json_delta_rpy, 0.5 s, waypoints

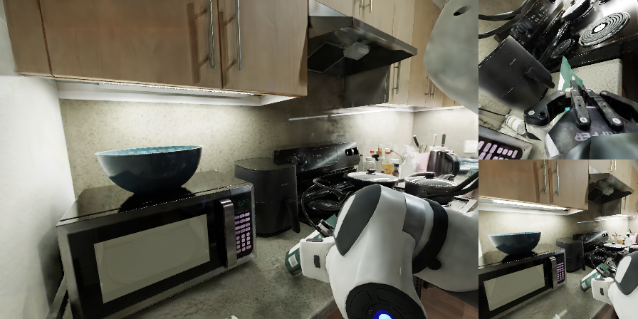R 428 -25 160, 56 -78 -27, -73 -31 -61, 7. Camera 176 458 446, 81 -57 -14, -58 -82 -4

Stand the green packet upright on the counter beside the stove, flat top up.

{"arm": {"position": {"x": 35.3, "y": -21.8, "z": 39.4}, "rotation": {"roll": -19.2, "pitch": 15.7, "yaw": 4.4}, "grip": 0.00}}
